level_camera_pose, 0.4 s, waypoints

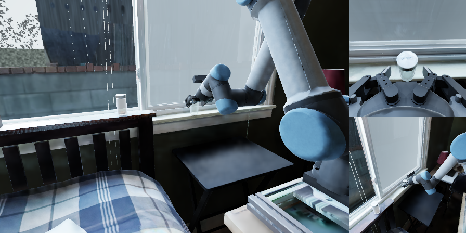R 107 256 1026, -27 65 71, 93 0 36, 78. Camera 365, 0 30 95, 100 0 0
R527564507473565571593500536078

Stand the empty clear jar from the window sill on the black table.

R526566509473564572593500536027
